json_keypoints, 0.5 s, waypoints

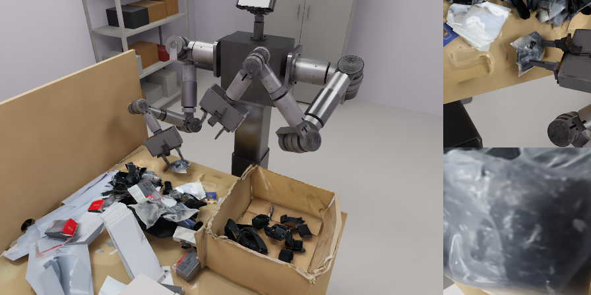R 345 -232 71, -3 49 -87, 52 -74 -43, 62. L 446 12 372, 0 -50 -86, 0 -86 50, 68. Camera 1281 507 957, -73 -39 -56, -47 88 0
{"right": {"points": [348.5, -291.0, 175.2, 323.4, -201.9, 88.4, 366.2, -262.5, 52.8]}, "left": {"points": [445.9, 72.7, 475.6, 446.6, -25.9, 394.2, 446.2, 50.1, 349.8]}}

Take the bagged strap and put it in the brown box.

{"right": {"points": [394.0, -205.7, 230.1, 397.8, -92.8, 184.6, 410.6, -114.3, 151.4]}, "left": {"points": [445.8, 72.8, 475.7, 446.4, -25.7, 394.4, 446.1, 50.2, 350.0]}}
